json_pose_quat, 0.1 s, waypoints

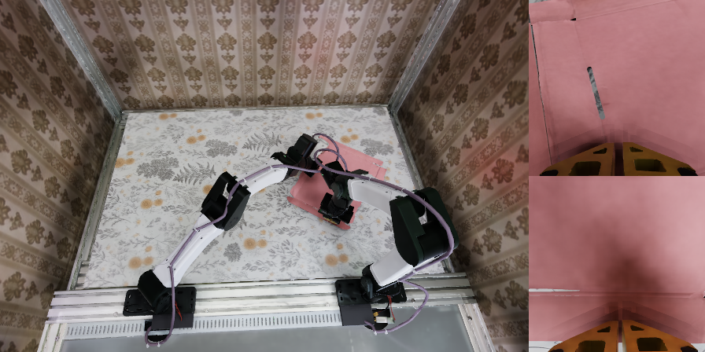R 233 -227 19, 1 1 -100, -53 -85 -1, 0. L 470 -205 14, 48 -57 -66, -75 -66 2, 0. Camera -146 25 935, 52 -3 -86, -5 -100 1
{"right": {"position": [0.233, -0.227, 0.019], "rotation": [0.007, -0.961, 0.276, -0.001], "gripper": 0.000}, "left": {"position": [0.470, -0.205, 0.014], "rotation": [0.179, 0.832, -0.372, 0.370], "gripper": 0.000}}

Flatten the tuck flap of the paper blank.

{"right": {"position": [0.236, -0.228, 0.011], "rotation": [0.004, -0.961, 0.276, 0.001], "gripper": 0.001}, "left": {"position": [0.483, -0.186, 0.007], "rotation": [0.153, 0.845, -0.358, 0.365]}}
